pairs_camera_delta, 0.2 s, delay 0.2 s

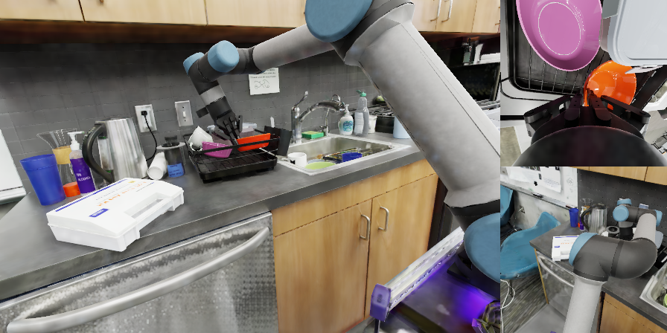R -45 -84 835, 45 85 28, 70 -53 48, 7. Camera 287, -9 -95 -30

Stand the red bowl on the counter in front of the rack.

position x=+7 y=-27 z=-15 rotation rx=-9.9 ry=+1.7 rz=-3.3 grip=-7
